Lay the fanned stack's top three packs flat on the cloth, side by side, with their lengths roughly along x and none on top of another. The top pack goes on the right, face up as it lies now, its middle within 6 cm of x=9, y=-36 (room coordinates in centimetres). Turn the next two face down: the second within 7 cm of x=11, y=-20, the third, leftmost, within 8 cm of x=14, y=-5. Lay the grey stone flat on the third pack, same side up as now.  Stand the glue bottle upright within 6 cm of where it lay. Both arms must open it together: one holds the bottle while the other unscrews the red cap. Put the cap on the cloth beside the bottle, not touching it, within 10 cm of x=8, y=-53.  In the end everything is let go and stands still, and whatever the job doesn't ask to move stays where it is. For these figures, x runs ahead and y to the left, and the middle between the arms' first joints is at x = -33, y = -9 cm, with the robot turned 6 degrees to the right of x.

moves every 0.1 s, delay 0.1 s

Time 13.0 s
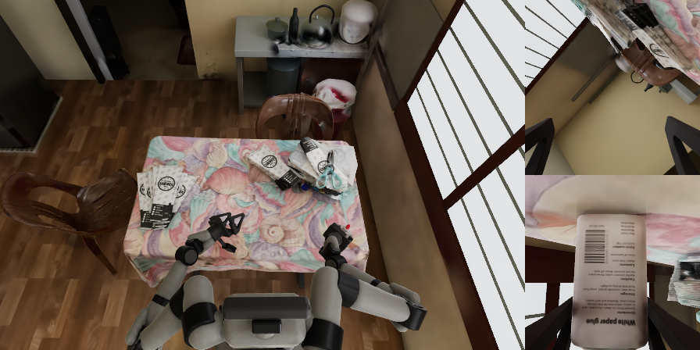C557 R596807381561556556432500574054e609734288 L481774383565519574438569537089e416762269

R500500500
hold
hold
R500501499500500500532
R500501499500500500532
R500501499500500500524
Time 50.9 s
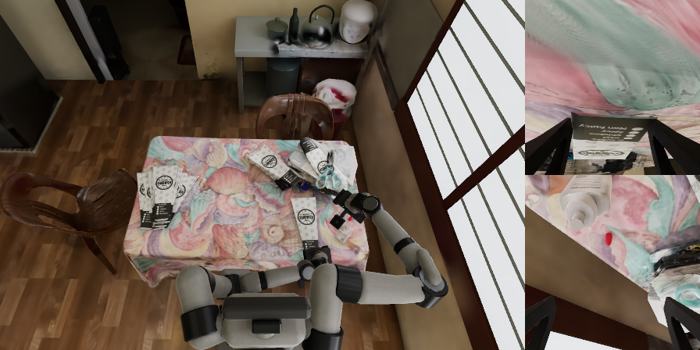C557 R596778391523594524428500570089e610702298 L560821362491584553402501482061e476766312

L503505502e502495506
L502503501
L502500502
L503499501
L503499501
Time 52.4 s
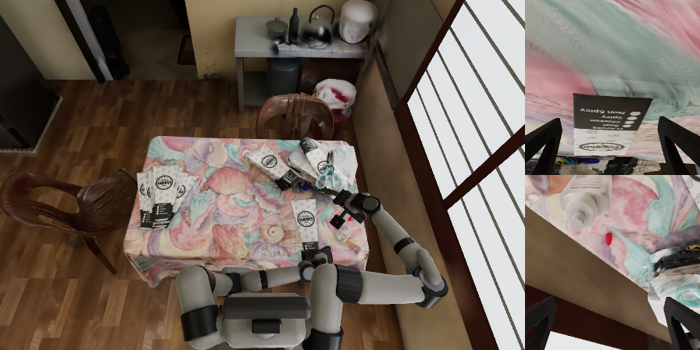C557 R596778391523594524428500570089e610702298 L561823361492585552402502481077e476764313

hold
L499489501
L497477501
L484478506500500500496
L472487511
L460498514498499503500
L459500514498499503500
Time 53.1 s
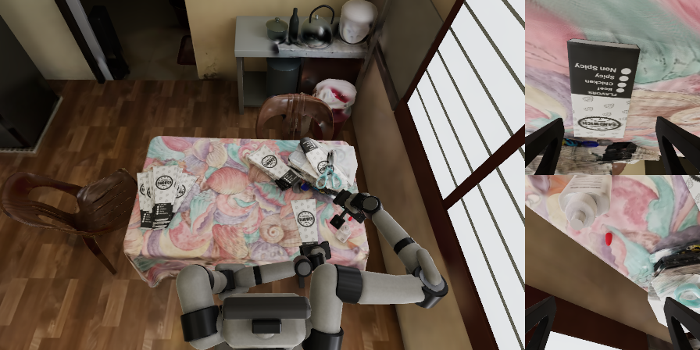C557 R596778391523594524428500570089e610702298 L554814365493585552402503482074e468763316

L463496514
L463496514
L462498514499500502500
L463498514
L463497515
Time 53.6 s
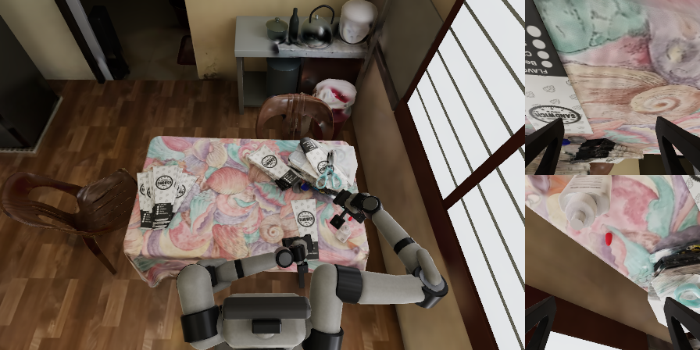C557 R596778391523594524428500570089e610702298 L537812371492585551402501482074e453760317

L463497514499501501500
L463497513
L463496514
L464497513
L463497513
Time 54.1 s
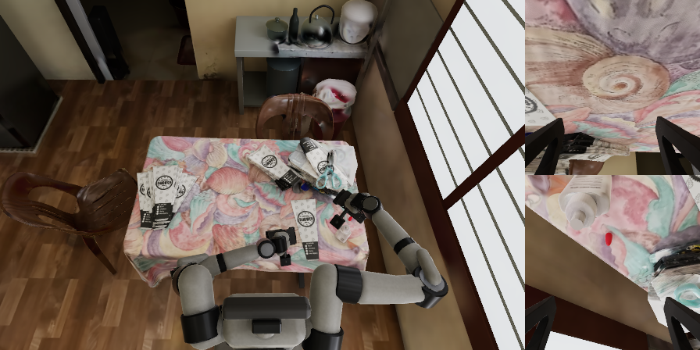C557 R596778391523594524428500570089e610702298 L520810378492586551402501483074e440754318

L463497513499500501500
L463496513
R491499499501499505500 L463496513499500501500
R482497498502498510500 L463496512
R478495497502498512500 L464496512499501501500
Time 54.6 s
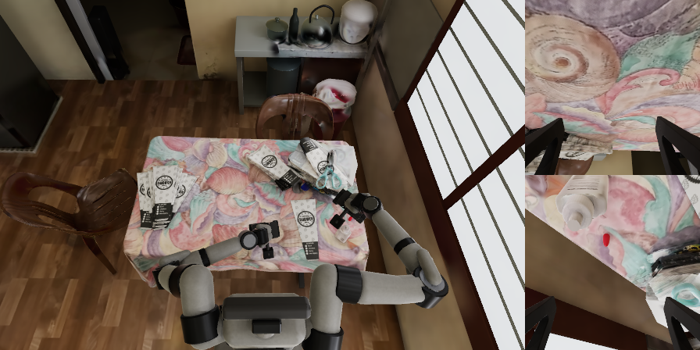C557 R593777391518595526428495569089e610701297 L503809384492586550401500483074e428747316

R478495497502497512500 L463496512
R478495497502497512500 L462496512
R479496496502497512500 L463497511499500501500
R478496496502497512500 L463496510
R478496496502497512500 L463496511
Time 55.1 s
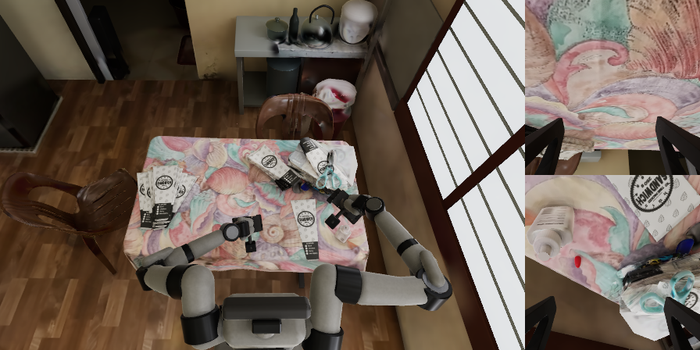C557 R583775390497595530428477565089e610698295 L486807390492587549401500484074e419739314

R478497496502498512500 L462497510499500501500e485490491
R478498496502498513500 L463497510e487492491
R477498495502497513500 L462498509
R478499495501497512500 L465503503497501500500
R478500494501497512500 L462502505497500501500
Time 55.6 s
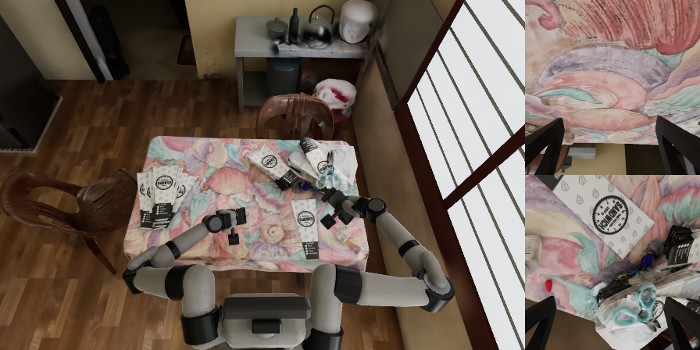C557 R572772389476591533431460561089e610697294 L469805395493587548401500486074e413733311

R477500494501498513500 L460499508
R478500494501498513500 L462497509
R477500494501497513500 L461498508499500501500e492494493
R477500494502497513500 L461499507e493496493
R478500495501498513500 L462501506498500501500
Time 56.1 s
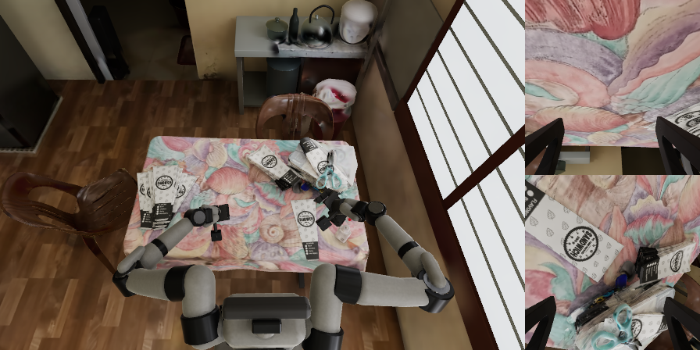C557 R562770388457583536439444556089e610698294 L451802401492587548401500485074e409728308

R477500494501498513500 L462505501497500501500
R476499495502497513500 L460503503
R476501495501497513500 L459499507500500502500
R475501495501497514500 L459500505
R475500495501497514500 L461500504499501502500
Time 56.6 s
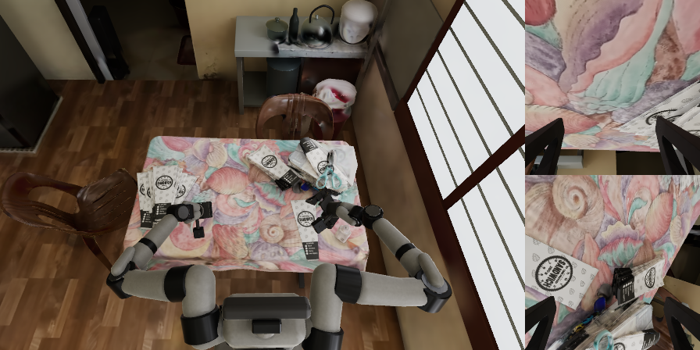C557 R551769386439571536449430551089e611702295 L434805401493589545401499486074e407725307

R478501495501498513500 L460498505e497502497
R478500496502498513500 L460498505e498504497
R477500496502498514500 L461502503499500501500
R477501496501498513500e501524502 L462508497497500501500
R477501496501497513500e500526502 L462507498497500501500
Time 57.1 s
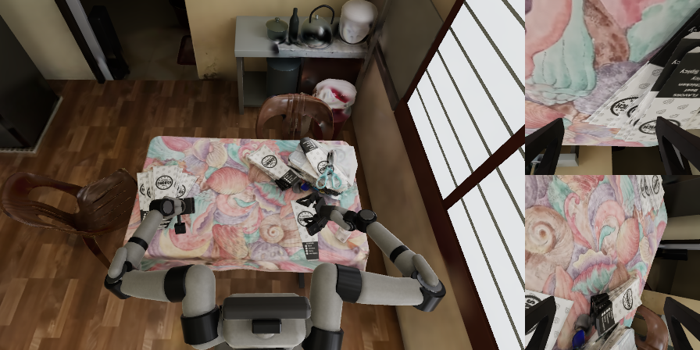C557 R541768385424555535463420547089e610709297 L415804403492589544401497487074e406725307

R476502494502497514500 L463502503
R474501494502497514500 L464502503499501501500
R476502495501497514500 L469503504
R477500496502497514500 L474504504e506509506
R479501496502498512500 L479505502499500501500e506509506
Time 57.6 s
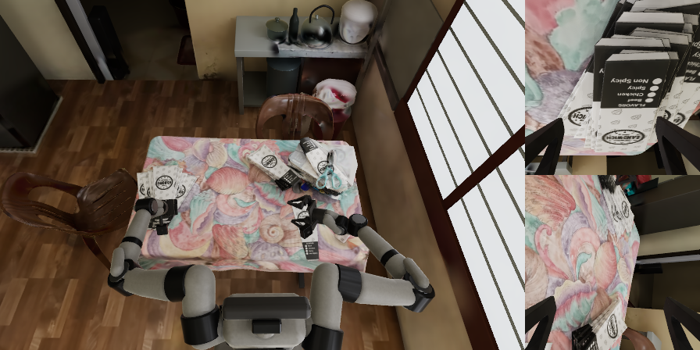C557 R529767383412535532481411542089e609720298 L398805405491590543401496488074e407726309

R485501497501499509500 L486505500
R488500498501499508500 L494511498
R489500499501499507500 L499511499
R489500498501499507500 L500511499
R491500498501499506500 L499508500
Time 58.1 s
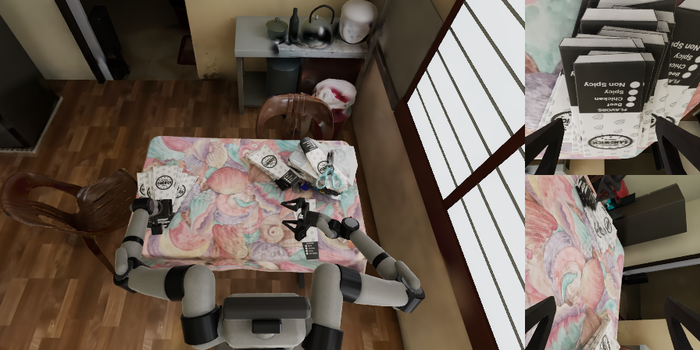C557 R523767381408523531491409540089e607728299 L394808405491590542401496488074e409729311

R493501499501499505500 L499508499
R493501499501499504500 L499508499
R493500499501499504500 L499509499
R493500498501499505500 L499508499e502497504
R495500499500500504500 L500507498e502495504
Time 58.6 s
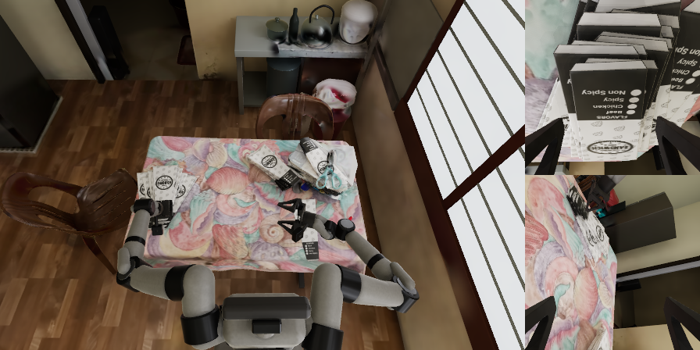C557 R519767381406516530497408539089e606733300 L393812405491590542401496487074e411730312

R497501499 L500504498
Re499507497 L500497503
Re499507497 L500498502
R499503498
R497501497
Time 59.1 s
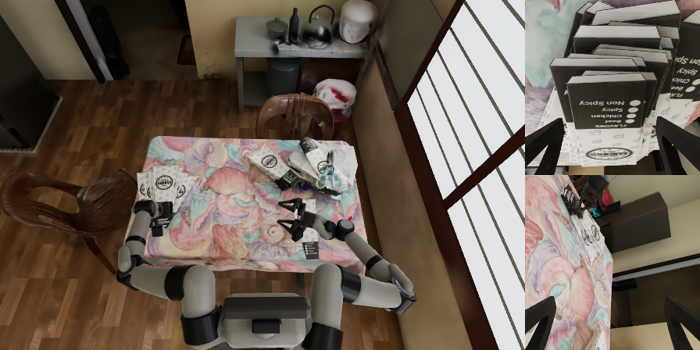C557 R520767382406514531498408538089e605735299 L393813405491590542401496487074e411729313

R498500499
hold
hold
hold
hold
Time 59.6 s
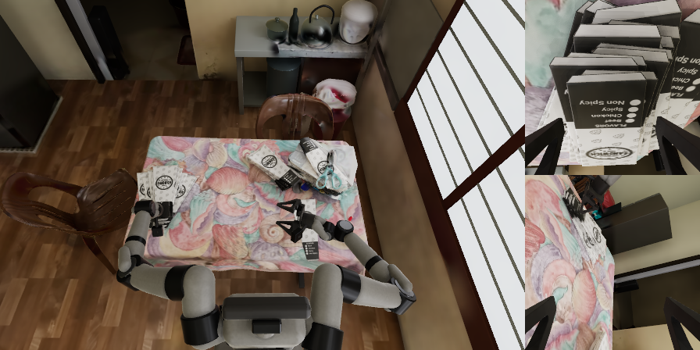C557 R519767381406514530498408539089e605736299 L394812405491590542401496487074e411729313

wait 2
L499503500500501500500
L499505501501502499500
L498506500
L498506500
L499506500
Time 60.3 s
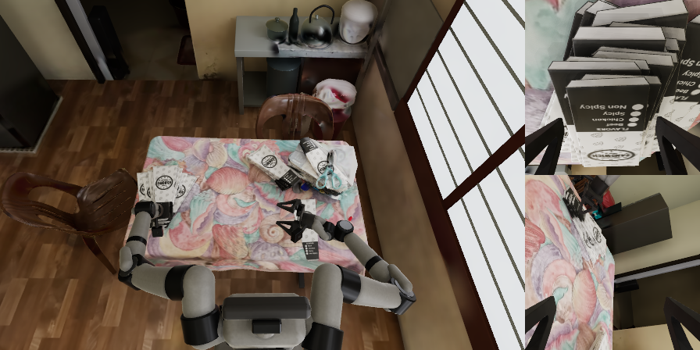C557 R519767381406514530498408539089e605736299 L394814405493590543401497489074e412729314

L499506500e504496506
L499504500e503494505
hold
L500495504
L499496502
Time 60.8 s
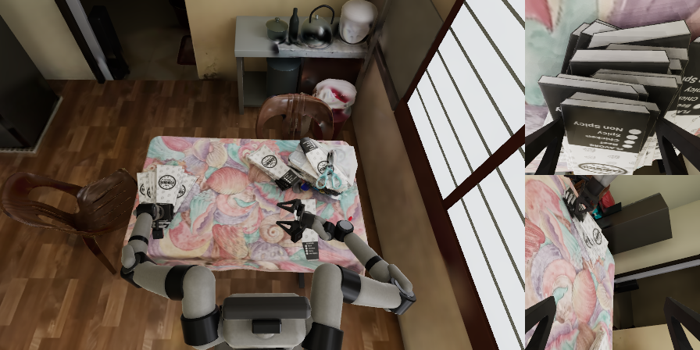C557 R519767381406514530498408539089e605736299 L393817405492590542401496489074e413729315

hold
hold
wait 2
L500494499
L500488498
L497490498
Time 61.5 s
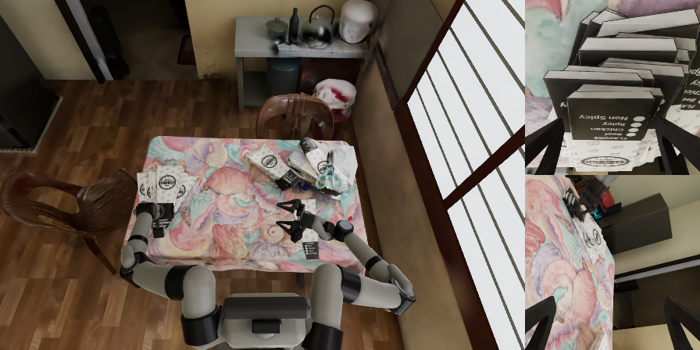C557 R519767381406514530498408539089e605736299 L395814405494590544401499489074e412728315

L495497497
L498504497
L499507497
L499507497
L498506498
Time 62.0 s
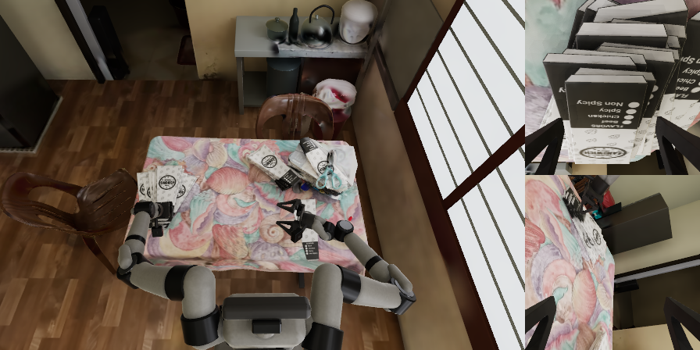C557 R519767381406514530498408539089e605736299 L394813405493590544401498489074e412727314

L498505500
L498504499
L500502499
L499501500
L499501500e501497502
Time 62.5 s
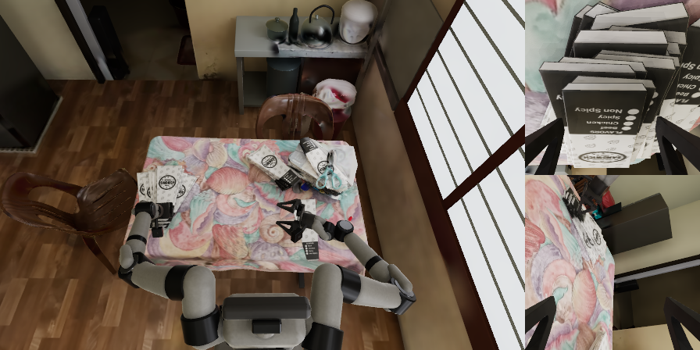C557 R519767381406514530498408539089e605736299 L394814405493590543401497489074e412728315

L499502499
L500502498
L501498502
hold
L500494500500500504500
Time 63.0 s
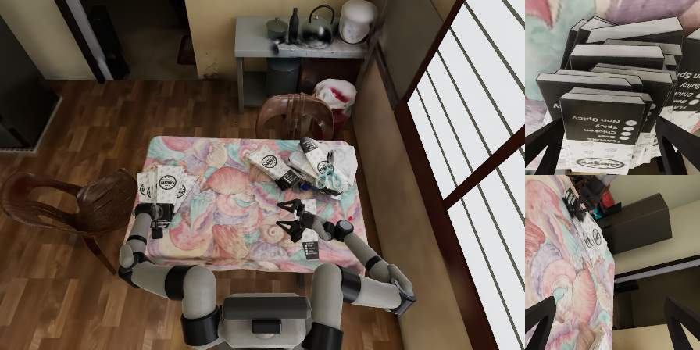C557 R519767381406514530498408539089e605736299 L393816404492590543401496489074e412727314

L499488499500500508500
L499490499500500507500
L494495498499500503500
L495503497
L497507496
